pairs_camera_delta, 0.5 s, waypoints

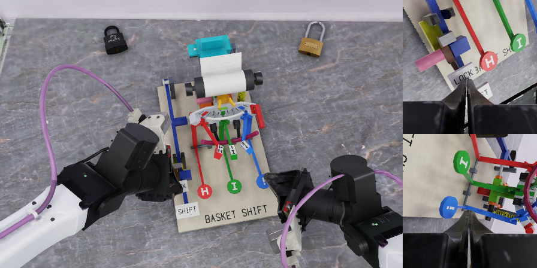R 134 94 788, -81 -6 58, -36 -72 -59, 0. L -49 104 787, 49 -3 87, 87 -2 -49, 0. Camera 868, -1 -42 -91

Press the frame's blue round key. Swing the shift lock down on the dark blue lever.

R: position x=+1 y=+1 z=+2 rotation rx=-0.5 ry=+0.6 rz=+0.5 | L: position x=+3 y=-1 z=+9 rotation rx=+0.9 ry=+0.6 rz=-0.3
